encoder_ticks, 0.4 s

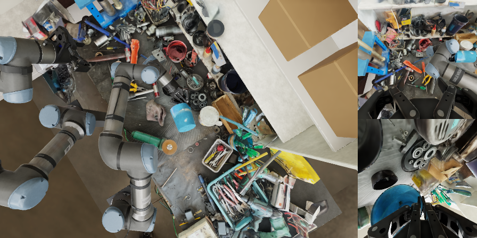R joints -37 -146 -51 -133 45 13, 628 -11 111, 19 -91 -36, 83 -5 55, 7. L joints -45 -53 -111 -86 69 43, 374 356 426, 49 -1 -87, -3 -100 -1, 88. Camera 537 -90 1261, 0 3 -100, 85 -53 -1
1621,385,1471,537,2566,2201,7,1536,1450,790,1072,2838,2532,88

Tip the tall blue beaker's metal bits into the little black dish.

1625,340,1539,452,2562,2226,0,1536,1450,790,1072,2838,2532,88
